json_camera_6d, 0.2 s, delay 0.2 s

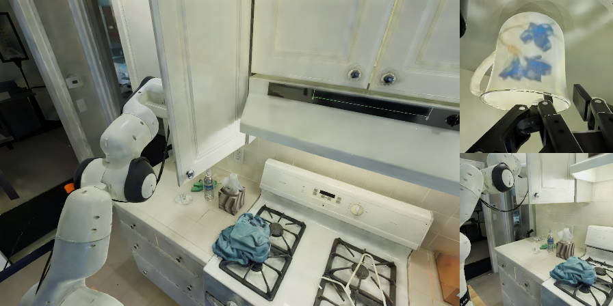R -176 -254 1131, 6 19 98, -99 9 5, 26. Camera 956, 0 -84 -54
{"arm": {"position": [-0.176, -0.254, 1.131], "rotation": [0.077, 0.977, -0.198, -0.995, 0.088, 0.048], "gripper": 0.026}}

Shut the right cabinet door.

{"arm": {"position": [-0.174, -0.267, 1.105], "rotation": [0.078, 0.977, -0.198, -0.994, 0.090, 0.055], "gripper": 0.025}}
